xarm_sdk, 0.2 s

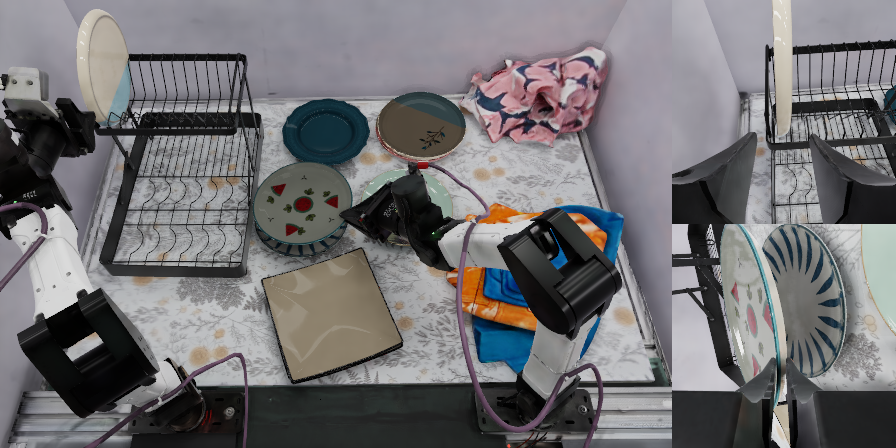R 362 14 97, 66 58 -48, -19 -48 -85, 6. L 412 464 340, 100 -5 -7, -6 -100 -4, 43. Camera -185 18 964, 52 2 -86, 0 -100 -2
right.set_servo_cartesian([361.9, 14.0, 96.7, -119.2, -11.7, -41.7])
right.set_gripper_position(57)
left.set_servo_cartesian([411.5, 463.7, 340.1, -151.6, -85.4, -31.6])
left.set_gripper_position(393)

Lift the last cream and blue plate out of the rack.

right.set_servo_cartesian([363.9, 15.2, 94.6, -118.8, -11.8, -41.9])
right.set_gripper_position(0)
left.set_servo_cartesian([416.1, 463.8, 340.9, -144.7, -85.5, -38.5])
left.set_gripper_position(390)
